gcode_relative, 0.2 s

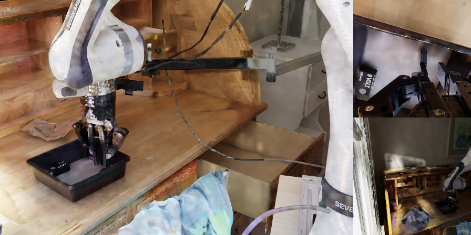R 516 -126 223, -1 1 -100, -99 15 1, 23. Camera 108 661 715, 26 -88 -40, -96 -28 0

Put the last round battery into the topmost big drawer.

G91 G1 X-0.2 Y0.0 Z-4.0 A0.0 B0.0 C0.0 S22.9
